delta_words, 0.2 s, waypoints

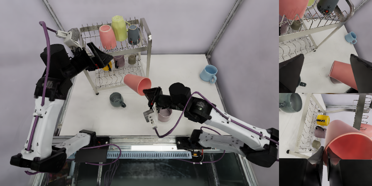R 14 543 311, -88 34 32, -26 -93 25, 6. L -173 422 425, 49 19 85, 79 -51 -34, 90. Camera 848, -2 87 50, 100 2 0

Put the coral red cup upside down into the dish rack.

R left 1 up 26 away 10 tipaway 6 cw 2 tipleft 5 close 6 L right 27 down 20 near 33 tipnear 21 cw 2 tipright 17
